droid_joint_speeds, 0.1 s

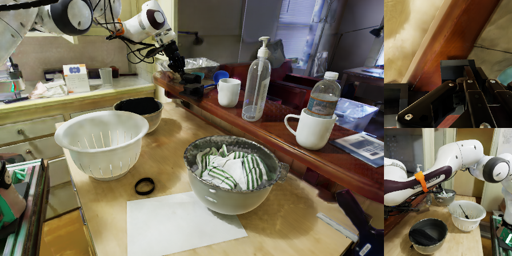R joints 36 46 0 -59 -29 113 98, 714 396 209, 39 -25 -89, 76 63 16, 10. Camera 282 -594 469, 40 80 -45, 90 -43 4

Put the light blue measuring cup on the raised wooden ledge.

[-0.01, -0.01, 0.01, 0.01, -0.01, -0.01, 0.00, 1.00]
